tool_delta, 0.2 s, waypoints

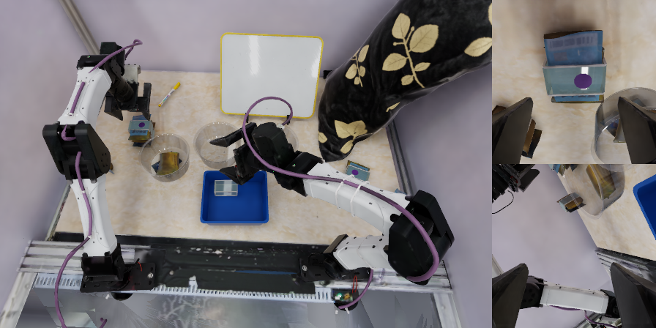R -68 652 389, -67 52 53, 24 83 -51, 84. L -376 748 603, -1 95 30, 100 1 -1, 87. Camera 864, 0 87 49, 100 0 0

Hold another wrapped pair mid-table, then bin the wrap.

R498501502500498500501 L500501500500500500501
